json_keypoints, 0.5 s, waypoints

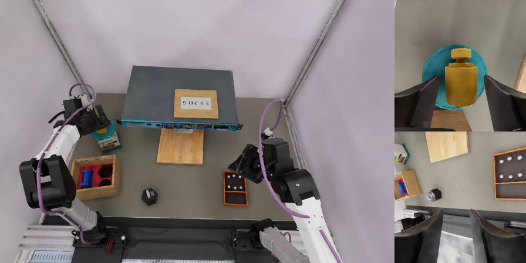R 186 -194 279, 61 36 -71, -14 -83 -55, 42. L 440 379 152, 71 2 -70, 27 -93 26, 70. Camera -140 -46 964, 57 -1 -82, 2 -100 3
{"right": {"points": [112.7, -237.9, 363.3, 190.2, -168.9, 295.6, 181.4, -220.1, 261.7]}, "left": {"points": [354.0, 377.0, 236.3, 451.8, 337.3, 163.7, 427.5, 420.5, 140.9]}}

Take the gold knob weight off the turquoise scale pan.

{"right": {"points": [112.3, -237.3, 362.9, 189.7, -168.0, 295.2, 181.1, -219.5, 261.3]}, "left": {"points": [353.4, 378.5, 236.1, 445.6, 356.8, 158.5, 432.8, 401.9, 145.8]}}
